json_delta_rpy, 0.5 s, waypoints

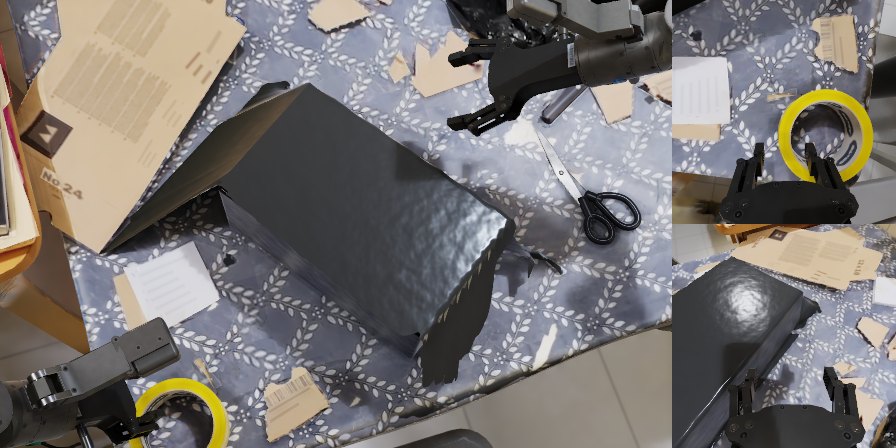R 535 -218 156, 29 76 -57, 93 -36 -1, 72. L 332 207 59, 7 -42 -90, -99 -16 0, 45. Camera 165 40 959, 31 -10 -95, -30 -95 0

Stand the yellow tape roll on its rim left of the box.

{"right": {"position": {"x": -0.2, "y": 0.3, "z": -0.3}, "grip": 1.00}, "left": {"position": {"x": -0.1, "y": -11.6, "z": -23.9}, "rotation": {"roll": 0.1, "pitch": 0.1, "yaw": 0.1}, "grip": 0.42}}
